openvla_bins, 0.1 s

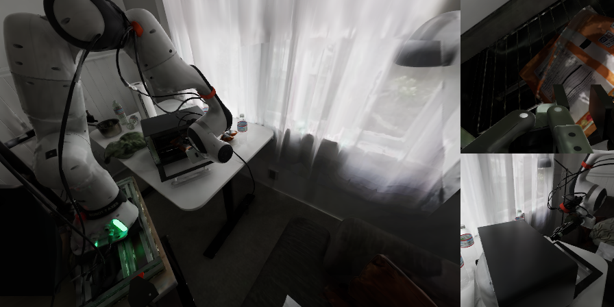R -202 -60 907, -55 -18 81, 79 20 58, 23. Camera 657, -7 -78 -62

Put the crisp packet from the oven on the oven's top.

131 129 130 119 124 137 157
